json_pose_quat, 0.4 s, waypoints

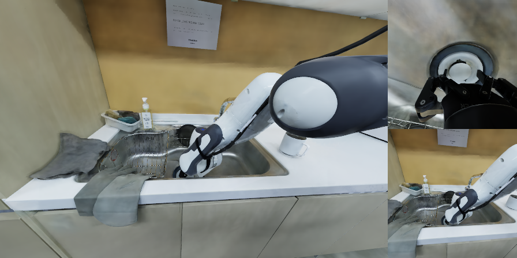R 646 289 79, 15 11 -98, -57 82 0, 88. Camera 125 363 662, 88 -14 -45, -13 -99 6
{"arm": {"position": [0.646, 0.289, 0.079], "rotation": [0.089, -0.300, 0.949, 0.030], "gripper": 0.088}}

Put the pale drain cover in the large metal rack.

{"arm": {"position": [0.659, 0.296, 0.057], "rotation": [0.096, -0.300, 0.949, 0.032], "gripper": 0.048}}
